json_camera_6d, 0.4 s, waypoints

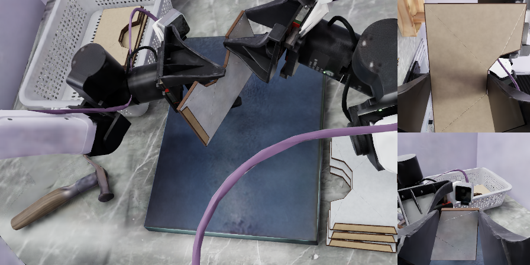R 59 -138 580, -85 -47 24, 52 -81 27, 49. L 36 -69 629, 94 -19 -30, -35 -49 -80, 67. Camera 717, -30 -45 -84
{"right": {"position": [0.059, -0.138, 0.580], "rotation": [-0.067, -0.351, -0.934, 0.520, -0.812, 0.267], "gripper": 0.049}, "left": {"position": [0.036, -0.069, 0.629], "rotation": [-0.006, -0.852, 0.523, -0.351, -0.488, -0.799], "gripper": 0.067}}

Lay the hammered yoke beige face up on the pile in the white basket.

{"right": {"position": [0.059, -0.138, 0.580], "rotation": [-0.068, -0.350, -0.934, 0.521, -0.811, 0.266], "gripper": 0.062}, "left": {"position": [0.037, -0.069, 0.629], "rotation": [-0.004, -0.848, 0.530, -0.347, -0.496, -0.796], "gripper": 0.026}}
